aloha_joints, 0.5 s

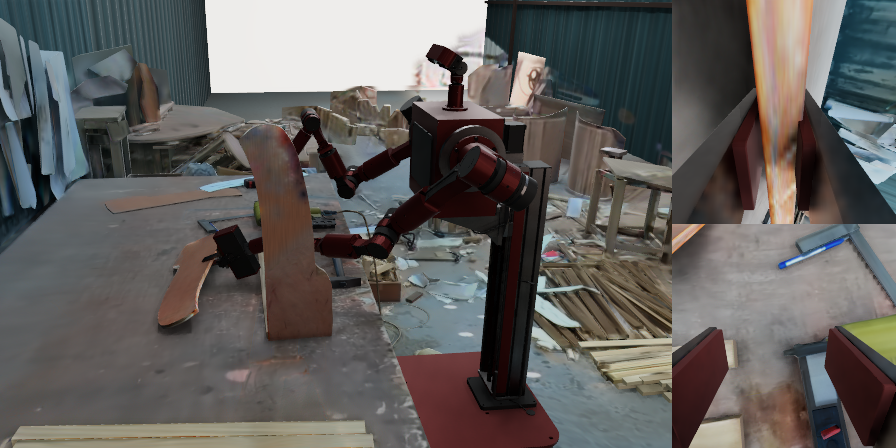R joints 142 -63 -91 -104 27 119 11, 543 -448 189, 57 -4 -82, -7 -100 0, 52. L joints -121 -132 103 -33 83 23 -161, 733 -96 61, 86 -32 -39, 41 1 91, 12. Camera 510 1716 836, -9 -93 -34, -100 10 0
[-2.112, -2.298, 1.789, -0.580, 1.456, 0.393, -2.818, 0.13, 2.470, -1.096, -1.593, -1.819, 0.479, 2.085, 0.189, 0.57]

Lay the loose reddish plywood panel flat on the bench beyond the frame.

[-2.120, -2.317, 1.750, -0.578, 1.410, 0.413, -2.749, 0.26, 2.470, -1.096, -1.593, -1.819, 0.479, 2.085, 0.189, 0.55]
